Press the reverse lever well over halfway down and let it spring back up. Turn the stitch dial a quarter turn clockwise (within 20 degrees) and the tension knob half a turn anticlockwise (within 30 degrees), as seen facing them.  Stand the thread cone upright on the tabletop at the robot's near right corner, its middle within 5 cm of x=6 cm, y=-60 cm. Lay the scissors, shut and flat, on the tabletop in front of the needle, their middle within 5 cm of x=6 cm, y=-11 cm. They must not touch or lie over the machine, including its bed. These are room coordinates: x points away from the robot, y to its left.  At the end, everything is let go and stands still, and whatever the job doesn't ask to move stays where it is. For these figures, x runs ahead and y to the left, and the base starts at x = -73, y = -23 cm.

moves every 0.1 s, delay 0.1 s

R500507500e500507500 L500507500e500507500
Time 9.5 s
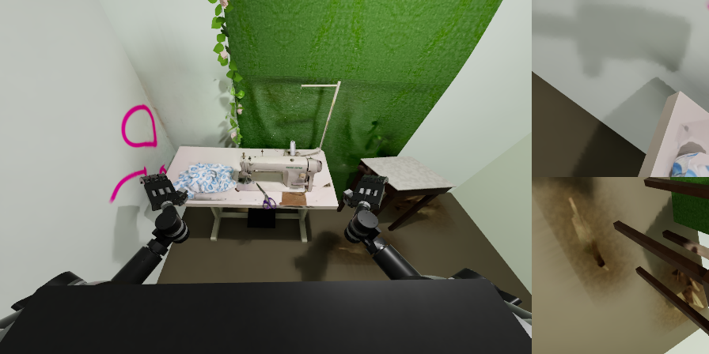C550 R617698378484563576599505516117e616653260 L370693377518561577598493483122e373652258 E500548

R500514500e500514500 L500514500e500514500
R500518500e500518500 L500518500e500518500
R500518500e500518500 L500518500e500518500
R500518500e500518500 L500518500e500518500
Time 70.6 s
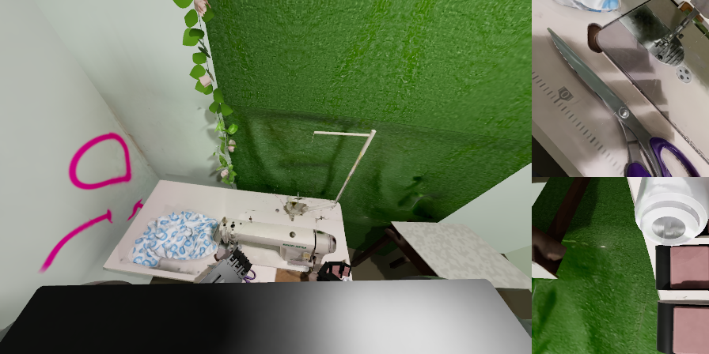C549 R583714290498599515487485598024e655634196 L467719296573568497501495400079e421637192 E500548

R497515499
R498510499
R498507499
R499503500
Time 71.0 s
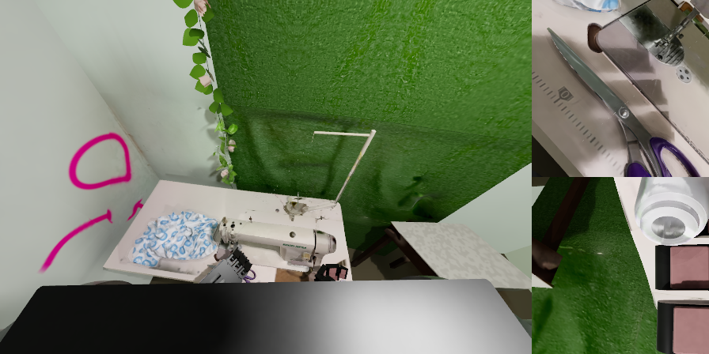C549 R582720290498599515487485598024e653636197 L467719296573568497501495400079e421637192 E500548

R499501500
hold
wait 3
R500501500
R500502500
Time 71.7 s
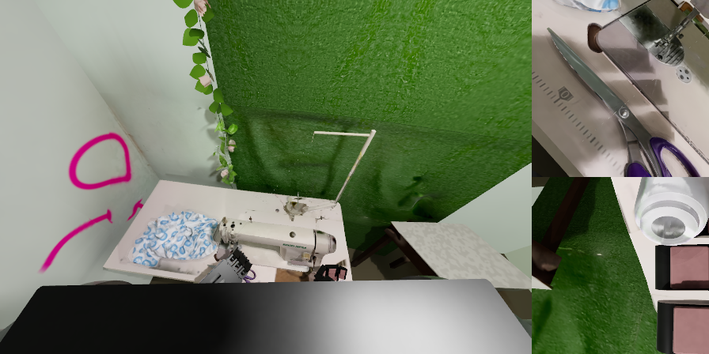C549 R582721290498599515487485598024e652636197 L467719296573568497501495400079e421637192 E500548

R500503500
R500502500
R500501500
R500502500
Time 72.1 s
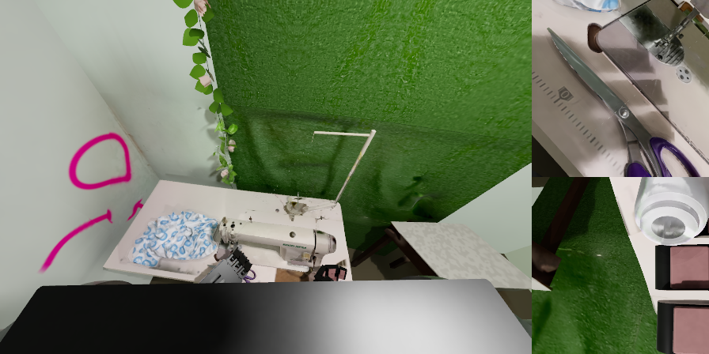C549 R582721290498599515487485598024e652637198 L467719295573568497501495400079e421637192 E500548

R500503500
R499502500
R499501500
R500502500
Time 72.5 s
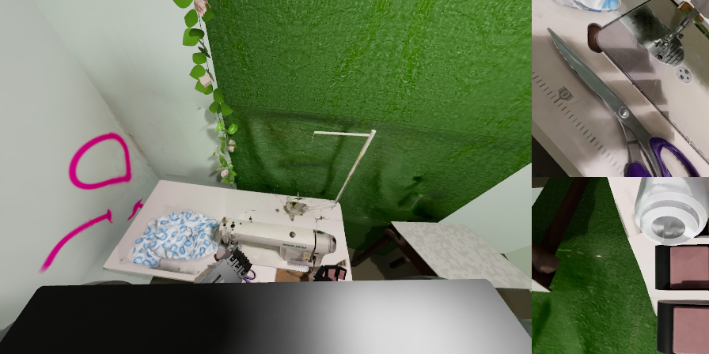C549 R582722290498599515487485598024e652637198 L467719295573568497501495400079e421637192 E500548

R500502500
R500502500
R500502500
R500500500
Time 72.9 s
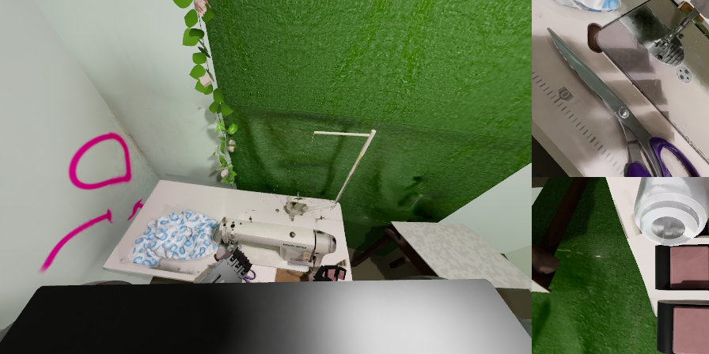C549 R582723290498599515487485598024e652637198 L467719295573568497501495400079e421637192 E500548

hold
hold
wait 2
R501500500500500500508
R501500500500500500508
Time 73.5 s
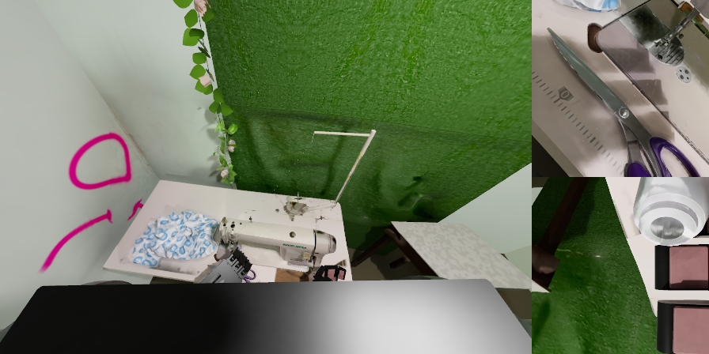C549 R582723290498599515487485598027e652637198 L467719295573568497501495400079e421637192 E500548

R500500500500500500509
R500499500500500500508
R500499500500500500510
R500500500500500500507
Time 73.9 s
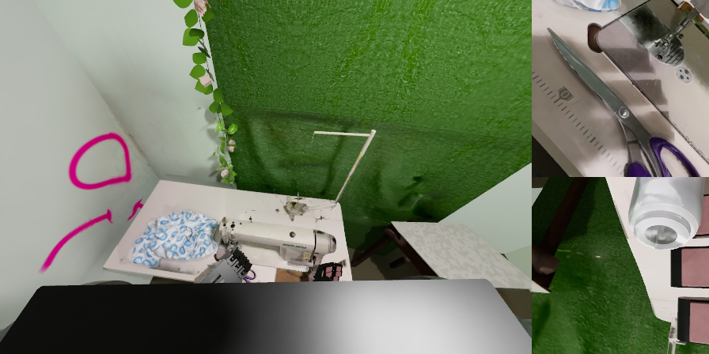C549 R582723290498599515487485598042e652637198 L467719295573568497501495400079e421637192 E500548

R500500499500500500512
R500500498500500500510
R500499497500500500513
R500499497500500500509
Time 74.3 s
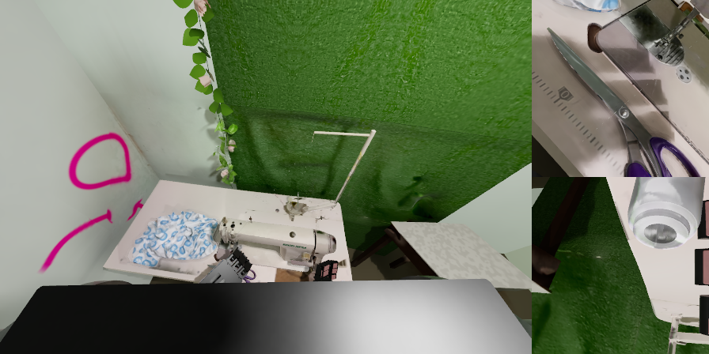C549 R582723289498599515487485598060e652637198 L467719295573568497501495400079e421637192 E500548

R500497497500500500509
R501494497500500500506
R501487498
R500482498
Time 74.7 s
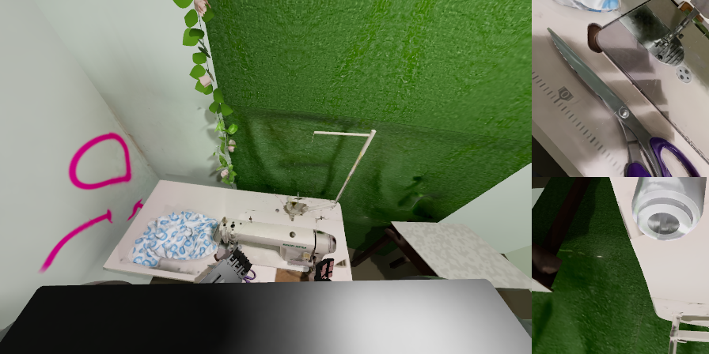C549 R582721288498599515487485598073e652636196 L467719295573568497501495400079e421637192 E500548

R500476498
R501471499
R501468498
R500466497
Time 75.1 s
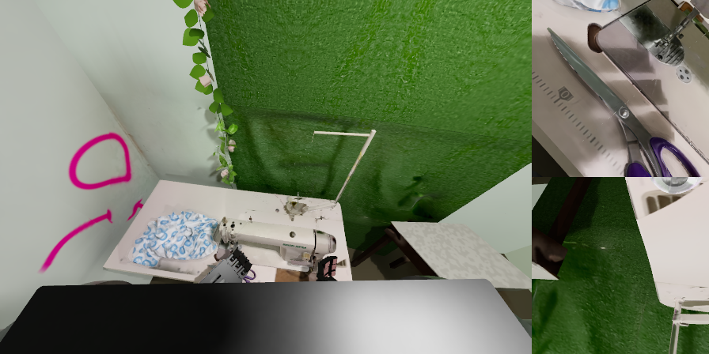C549 R582710288498599515487485598072e654632192 L467719295573568497501495400079e421637192 E500548

R500472491
R500478484
R499485475
R499490470
